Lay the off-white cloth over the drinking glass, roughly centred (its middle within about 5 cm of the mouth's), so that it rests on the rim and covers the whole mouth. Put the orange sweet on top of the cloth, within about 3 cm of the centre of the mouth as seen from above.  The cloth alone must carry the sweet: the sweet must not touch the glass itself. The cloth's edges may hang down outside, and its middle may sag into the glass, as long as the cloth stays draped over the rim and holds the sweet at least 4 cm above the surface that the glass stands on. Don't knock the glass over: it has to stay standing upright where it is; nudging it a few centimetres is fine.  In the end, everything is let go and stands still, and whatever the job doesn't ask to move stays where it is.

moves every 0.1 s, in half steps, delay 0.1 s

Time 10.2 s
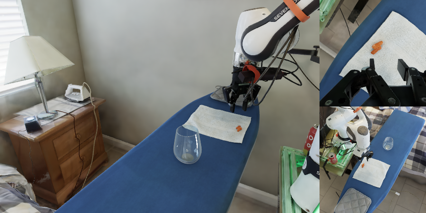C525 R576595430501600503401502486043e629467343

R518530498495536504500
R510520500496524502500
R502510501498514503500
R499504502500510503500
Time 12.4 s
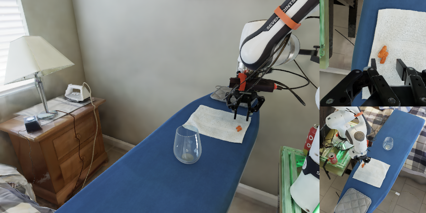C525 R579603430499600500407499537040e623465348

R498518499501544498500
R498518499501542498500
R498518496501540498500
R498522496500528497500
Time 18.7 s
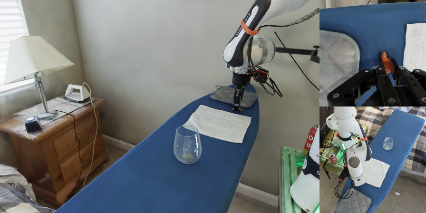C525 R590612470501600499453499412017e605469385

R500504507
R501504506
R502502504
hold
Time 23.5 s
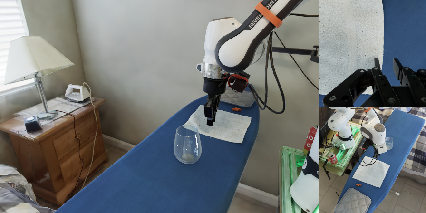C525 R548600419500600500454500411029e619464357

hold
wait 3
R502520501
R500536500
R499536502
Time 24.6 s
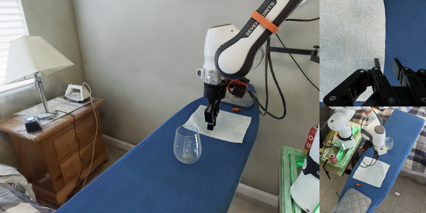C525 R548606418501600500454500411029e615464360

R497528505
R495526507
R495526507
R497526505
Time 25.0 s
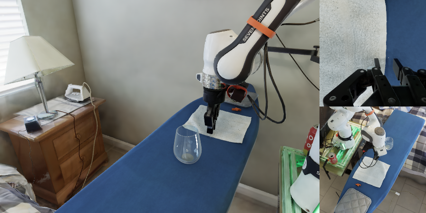C525 R548609418501600499454500411029e612464362

R497526505
R497524505
R497518505500500503471
R497512505500500503471
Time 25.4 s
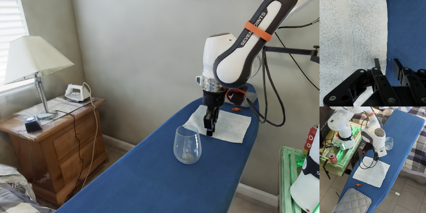C525 R548612418501600499454500411028e610464364

R497508505500500503473
R497506505500500503484
R497506505500500503491
R499506504502500501491
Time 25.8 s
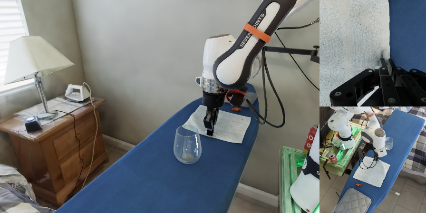C525 R548612418501600500454500411009e609464365

R500506503500500500491
R502504501
hold
hold
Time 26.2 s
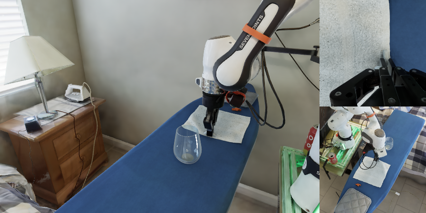C525 R548613419500600500454500411009e608464365

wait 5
R498480496
R494460491
R492426484
R487396476
R483372468
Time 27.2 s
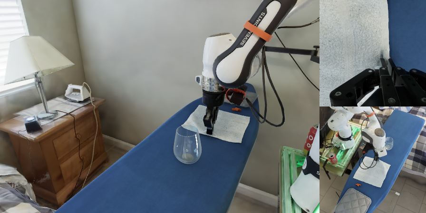C525 R548611419500600500454500411009e609464364

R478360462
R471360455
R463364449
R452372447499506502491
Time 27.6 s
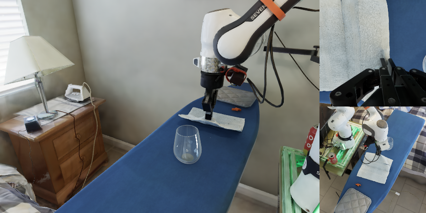C525 R544592416501600501456501410009e623465354

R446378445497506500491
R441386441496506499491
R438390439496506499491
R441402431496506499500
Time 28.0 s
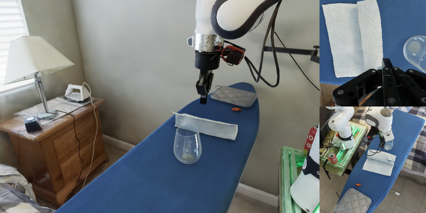C525 R538577412499600502457501410000e630466348

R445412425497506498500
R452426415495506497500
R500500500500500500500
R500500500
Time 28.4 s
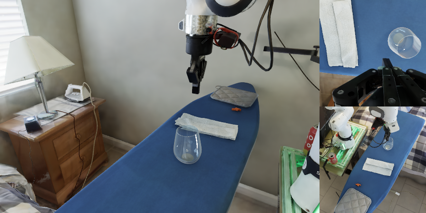C525 R529564404499600502457502410000e631467347

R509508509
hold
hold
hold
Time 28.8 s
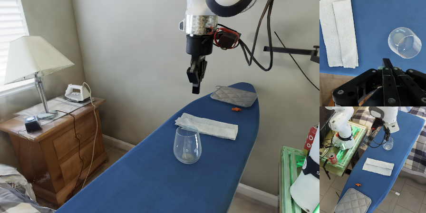C525 R529565404499600502456501410000e631467347

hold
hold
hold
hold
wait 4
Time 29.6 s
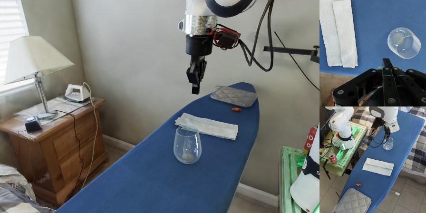C525 R529565404499600502457502410000e631467347

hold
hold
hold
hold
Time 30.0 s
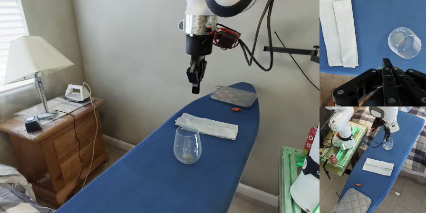C525 R529565404499600502456502410000e631467347

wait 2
R509522511498498499528
R519544525498496499528
R532576545498494499525
R543606560497492498516
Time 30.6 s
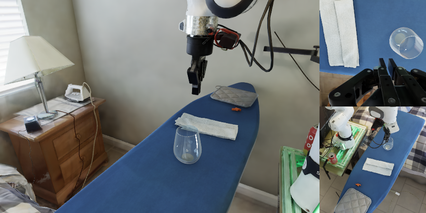C525 R530566406499600502458502409017e630466347

R552624571497490498506
R556632576498490496500
R549634569498490496500
R539634559499492494500
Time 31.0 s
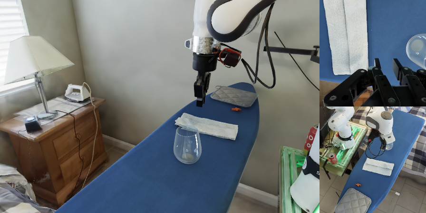C525 R537582416498600501461500408028e625465351

R526618543499494494500
R517602532499496494500
R511568520
R508540513
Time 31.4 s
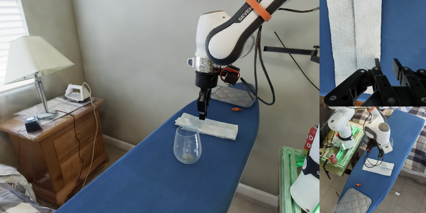C525 R540597422499600500463499407028e616464359

R507520507
R505508506
R505506506
R504506505
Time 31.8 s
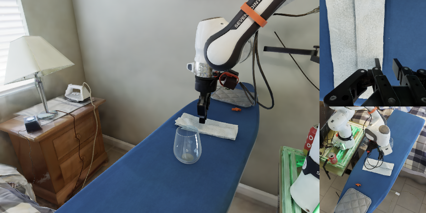C525 R541600422500600499463499407028e613464362

R502506501
R500506497
R498504496
R498504496
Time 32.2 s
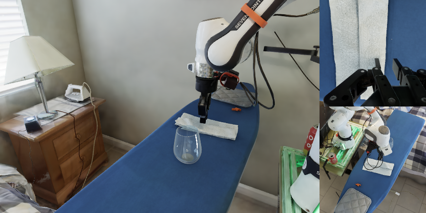C525 R542601423500600500464500407028e613464362

hold
hold
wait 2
R500516500
R500528500
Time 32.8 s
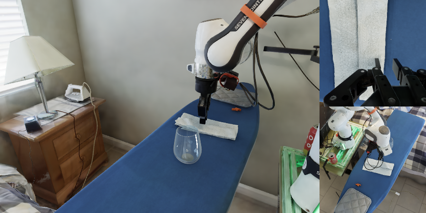C525 R541601423500600500464500407028e612464363

R500538500
R501536498
R501534498
R501528498
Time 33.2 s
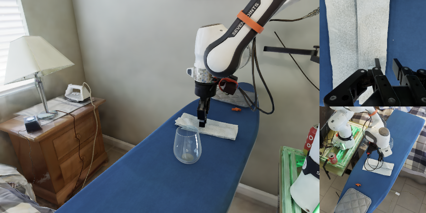C525 R541606424500600500464500407028e609464365

R502524497
R502522497
R502520497
R502518497
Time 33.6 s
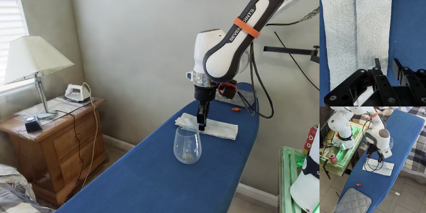C525 R541609424501600500464500407028e606465367

R502518497
R502512497500502500472
R501508496500502500472
R501504496500502500475
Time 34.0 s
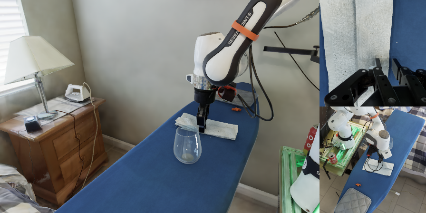C525 R541611424501600500464500407026e604465368

R502504494500502500485
R503504495500502500491
R503504495500502500491
R503502495500502500491
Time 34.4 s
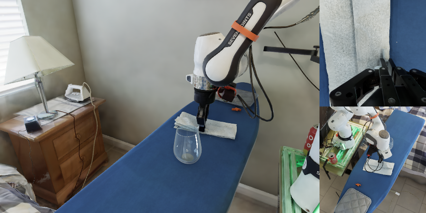C525 R541611424500600500464501407009e604465369

R502502497
R502502497
R502502497
hold
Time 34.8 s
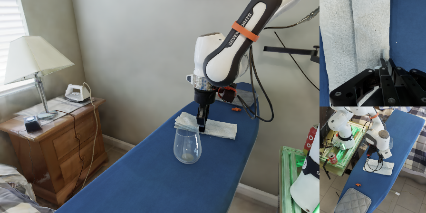C525 R541612424500600500464501407009e604465369

hold
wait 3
R501486498
R501474498
R501450498
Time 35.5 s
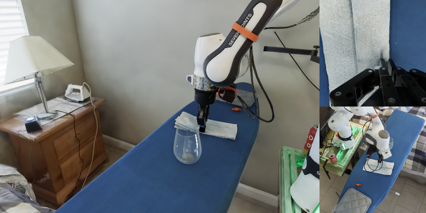C525 R541612423500600500464501407009e605465368

R501428498
R501402498
R498386499
R494376498
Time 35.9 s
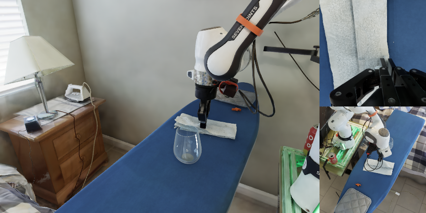C525 R542607423501600500464500407009e608464366

R492376494
R483380486
R477386477
R467396467
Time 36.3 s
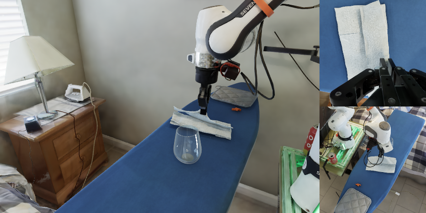C525 R541591422500600501463501407009e619464358

R462404461
R462418463
R465428466
R477448477
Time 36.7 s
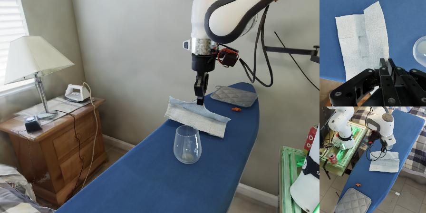C525 R537581419501600502464502407009e624465353

R486462482
R491474489494500501491
R493478490494500501491
R491478489494500501491
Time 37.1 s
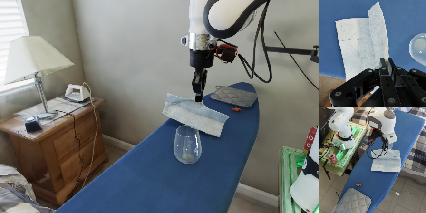C525 R535577417501600503464503407009e625465352

R491478489494500501491
R493480490
R493484493
R498490496
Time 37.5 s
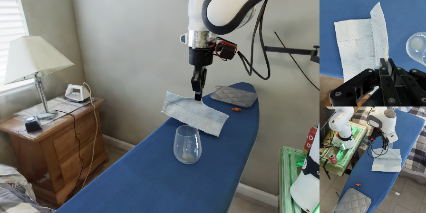C525 R534575416501600501463502407009e625465352

hold
hold
R503504502
R503504502
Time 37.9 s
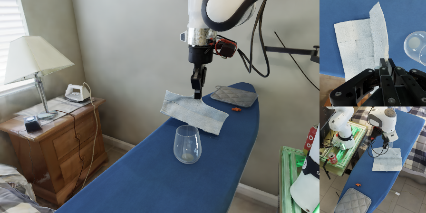C525 R533574415500600501463501407009e626465352

R503504502
R503504502
R503504502
R503504502
